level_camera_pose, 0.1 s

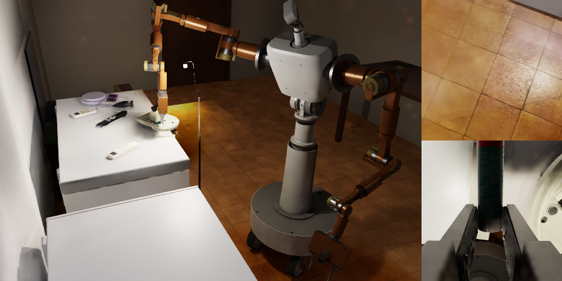R -251 762 1723, -6 100 -2, -17 1 99, 13. L 447 1165 1090, -36 87 -33, -69 -1 73, 84. Base. Head -53 46. Camera 850, 0 45 89, 100 0 0
R437691681494600498483501599013 L612791522464587467431499573084 B500500500 E500500

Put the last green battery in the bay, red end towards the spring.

R437691688495600500520501598000
